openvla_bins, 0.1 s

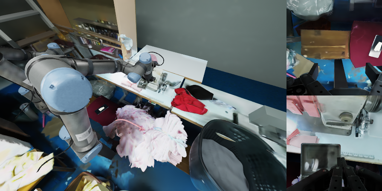R 47 -125 894, 12 34 93, 93 28 -22, 2. L -765 -228 1082, -1 62 79, 88 38 -29, 87. Camera 855, 1 -62 -79

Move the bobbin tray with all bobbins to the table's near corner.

113 118 123 128 124 123 0 128 128 128 128 128 128 255
